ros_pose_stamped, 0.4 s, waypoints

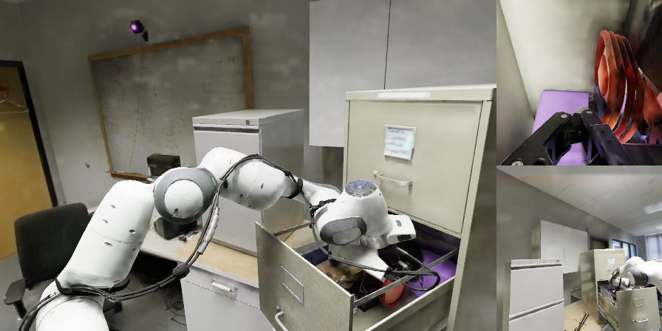R 631 -496 250, 41 -22 -88, 47 89 0, 39. Camera -168 -547 789, 80 54 -26, 54 -84 -5
pose: {position: {x: 0.6310, y: -0.4962, z: 0.2500}, orientation: {x: 0.232, y: 0.943, z: -0.060, w: 0.233}}
gripper: {position: 0.0389}

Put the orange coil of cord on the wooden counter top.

pose: {position: {x: 0.6346, y: -0.4950, z: 0.2531}, orientation: {x: 0.229, y: 0.943, z: -0.056, w: 0.237}}
gripper: {position: 0.0000}
